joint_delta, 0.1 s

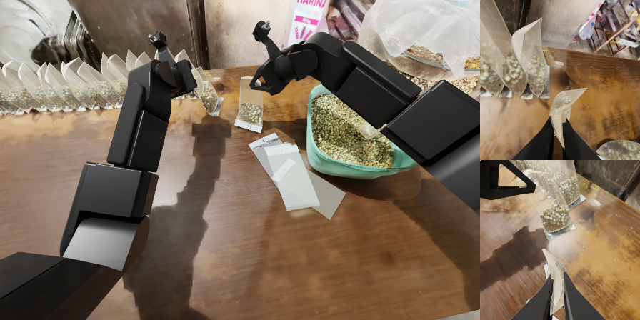R joints -50 22 54 -75 -59 16 54, 657 -18 140, 32 62 -71, 82 -56 -12, 9. L joints 28 -7 -10 83 32 16 -58, 698 154 112, 72 -29 -64, 0 -91 41, 7. Torso joints 69. Base. Camera 218 26 517, 50 -1 -87, -1 -100 1

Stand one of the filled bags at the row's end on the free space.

R500500500500500500500497 L507503499514492514478495
